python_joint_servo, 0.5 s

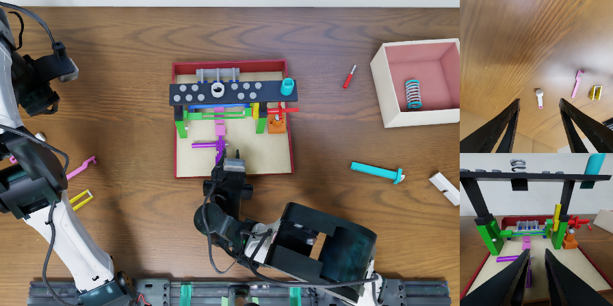R joints 68 115 36 61 71 18, 290 21 104, 99 -8 -11, -8 -100 1, 24. L joints 23 128 123 -81 1 77, 409 429 136, 6 2 -100, -80 -60 -6, 58. Camera 24 27 900, 32 0 -95, 0 -100 0
right.servo_j([1.180, 2.009, 0.630, 1.066, 1.234, 0.313])
right.gripper.move(0.024)
left.servo_j([0.397, 2.232, 2.140, -1.416, 0.012, 1.346])
left.gripper.move(0.058)

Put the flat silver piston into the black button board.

left.servo_j([0.474, 2.306, 2.083, -1.379, -0.128, 1.351])
left.gripper.move(0.059)
